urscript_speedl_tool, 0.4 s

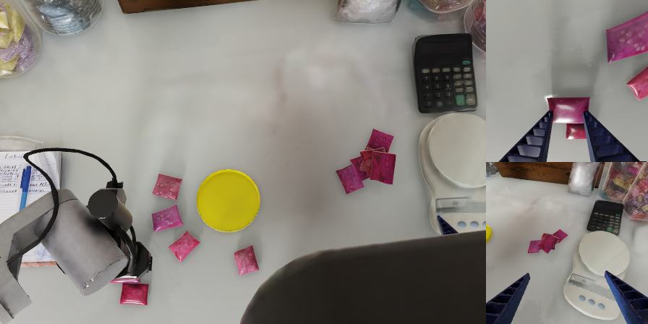R 345 764 155, -31 58 75, 92 0 39, 103. L -204 902 76, 0 100 1, 100 0 -2, 42. Camera 919, 0 96 28, 100 0 0

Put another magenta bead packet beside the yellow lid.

speedl(in_tool([0.000, 0.000, 0.000, 0.00, 0.00, 0.00]), a=5) # right
rq_move(0) # right
speedl(in_tool([0.061, 0.030, -0.124, 0.00, -0.02, 0.33]), a=5) # left
rq_move(255) # left
